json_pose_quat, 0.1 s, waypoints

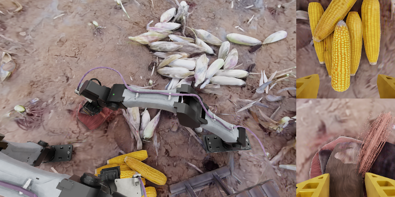R 201 219 328, 22 62 -75, 86 -49 -15, 37. L -131 84 403, 2 -17 -99, -100 -9 -1, 63. Camera -81 -1 991, 41 -6 -91, -7 -100 4
{"right": {"position": [0.201, 0.219, 0.328], "rotation": [0.233, -0.824, -0.445, -0.263], "gripper": 0.037}, "left": {"position": [-0.131, 0.084, 0.403], "rotation": [0.055, 0.734, -0.673, 0.066], "gripper": 0.063}}

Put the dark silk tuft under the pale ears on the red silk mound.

{"right": {"position": [0.200, 0.200, 0.358], "rotation": [0.236, -0.823, -0.445, -0.264], "gripper": 0.038}, "left": {"rotation": [0.058, 0.735, -0.673, 0.065], "gripper": 0.064}}
